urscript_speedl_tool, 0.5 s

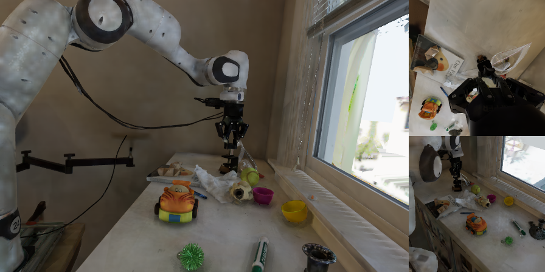R 113 153 873, 2 100 -2, 91 -1 41, 34. Camera 266, 1 14 99, 100 -8 0

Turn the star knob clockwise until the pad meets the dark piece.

speedl(in_tool([-0.001, -0.001, 0.000, 0.01, 0.01, 0.87]), a=5)
rq_move(255)
